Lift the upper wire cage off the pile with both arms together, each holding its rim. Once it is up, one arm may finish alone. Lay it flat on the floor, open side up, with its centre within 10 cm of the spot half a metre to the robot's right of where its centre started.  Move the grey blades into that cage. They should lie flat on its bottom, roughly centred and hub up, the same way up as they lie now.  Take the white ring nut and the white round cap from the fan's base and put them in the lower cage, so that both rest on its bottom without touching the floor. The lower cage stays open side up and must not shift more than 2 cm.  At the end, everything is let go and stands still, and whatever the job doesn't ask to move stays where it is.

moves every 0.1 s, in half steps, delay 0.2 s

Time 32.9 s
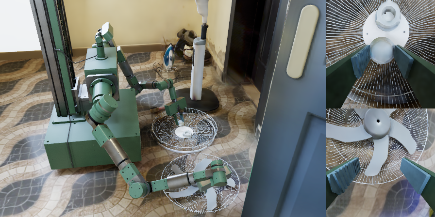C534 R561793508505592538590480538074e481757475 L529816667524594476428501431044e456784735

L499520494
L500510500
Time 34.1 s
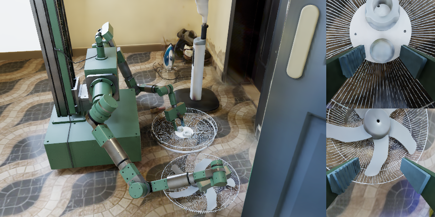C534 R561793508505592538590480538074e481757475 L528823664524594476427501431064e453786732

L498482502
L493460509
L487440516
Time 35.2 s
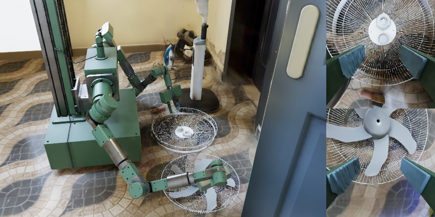C534 R561793508505592538590480538074e481757475 L520793674524594476427501431064e460781735

hold
hold
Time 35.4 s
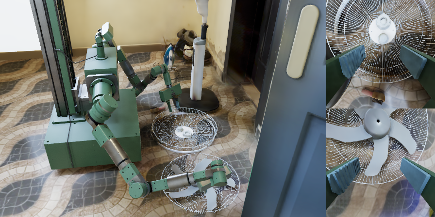C534 R561793508505592538590480538074e481757475 L519792675524594476427501431064e460781735

hold
hold
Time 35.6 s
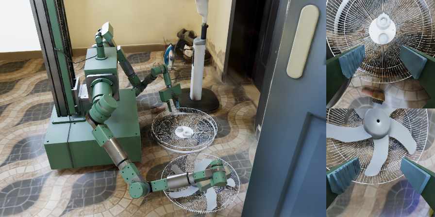C534 R561793508505592538590480538074e481757475 L519792675524594476427501431064e460781735

hold
hold
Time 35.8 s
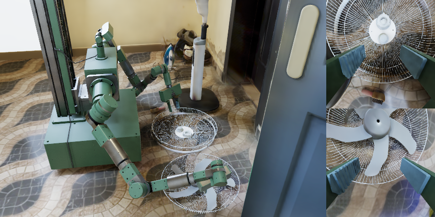C534 R561793508505592538590480538074e481757475 L519792675524594476427501431064e460781735

hold
hold
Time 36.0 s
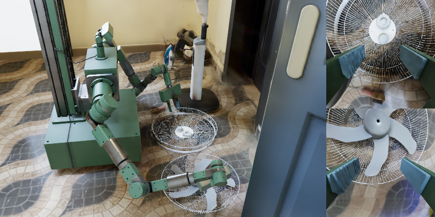C534 R561793508505592538590480538074e481757475 L519792675524594476427501431064e460781735

hold
hold
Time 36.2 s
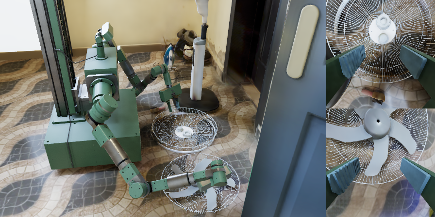C534 R561793508505592538590480538074e481757475 L519792675524594476427501431064e460781735

hold
hold
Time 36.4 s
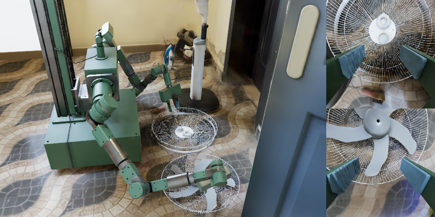C534 R561793508505592538590480538074e481757475 L519792675524594476427501431064e460781735

done
